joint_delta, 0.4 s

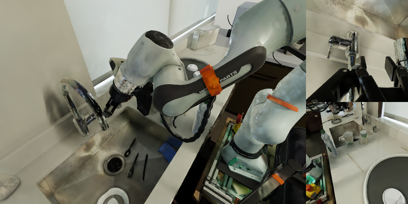R joints 5 -13 30 -135 -2 159 12, 503 349 419, 52 25 -82, -43 90 0, 36. Camera 138 558 824, 42 -59 -68, -81 -58 0

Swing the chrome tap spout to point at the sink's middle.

R512488448471541511434499
